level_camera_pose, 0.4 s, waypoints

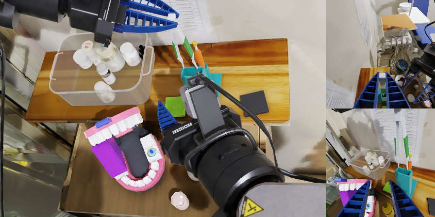R -141 552 302, -51 31 81, 86 25 45, 39. L -120 439 382, 87 47 -14, -17 1 -99, 13. Camera 717, -25 85 46, 96 28 0
R465638325449531581586525545039 L470610346587547486483501401013

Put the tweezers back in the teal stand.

R465638325449530581586525545040 L470628345587547485483501401000
